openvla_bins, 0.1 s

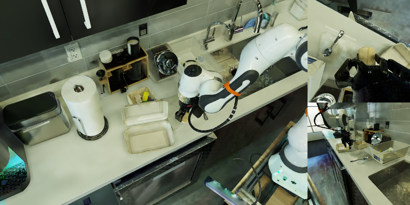R 151 68 1283, -1 57 82, -62 64 -46, 63. Camera 1164, 0 -59 -81

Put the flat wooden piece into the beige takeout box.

125 135 119 129 134 136 65
